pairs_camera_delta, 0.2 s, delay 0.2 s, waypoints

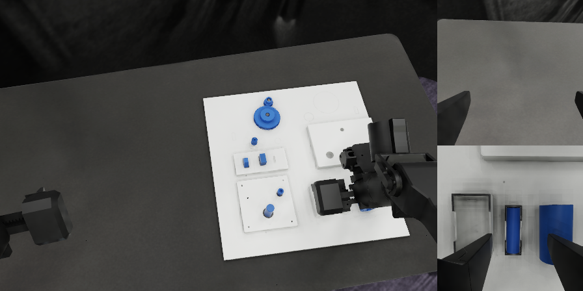R 267 100 722, -2 20 98, 99 -13 4, 47. L -292 78 500, -17 -37 91, 97 -20 10, 86. Camera 757, -1 -42 -91

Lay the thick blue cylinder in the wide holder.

R: position x=-1 y=+0 z=+0 rotation rx=+0.3 ry=+0.3 rz=+0.1 grip=-1 | L: position x=+0 y=+0 z=-1 rotation rx=+0.1 ry=+0.0 rz=+0.0
